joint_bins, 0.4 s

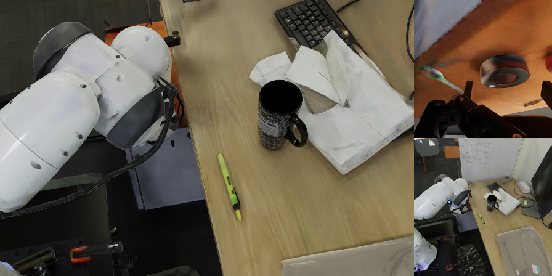R joints 33 72 25 -91 -152 154 134, 353 581 -189, 42 50 -76, -74 67 3, 85. Camera 318 -324 1011, 10 53 -84, 98 -19 0

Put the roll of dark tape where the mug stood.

128 136 129 137 130 129 123 244
